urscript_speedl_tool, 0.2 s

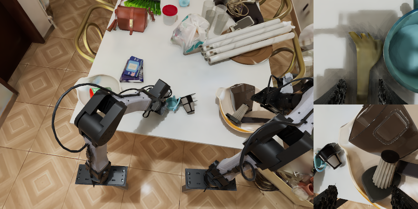R 415 649 354, -37 81 46, 82 51 -24, 56. L 23 844 427, 20 91 36, 86 1 -51, 36. Camera 858, 1 89 46, 100 -1 0

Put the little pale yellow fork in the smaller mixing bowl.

speedl(in_tool([0.000, 0.000, 0.000, 0.00, 0.00, 0.00]), a=5) # right
rq_move(101) # right
speedl(in_tool([0.001, 0.001, -0.003, 0.00, 0.00, 0.00]), a=5) # left
rq_move(156) # left
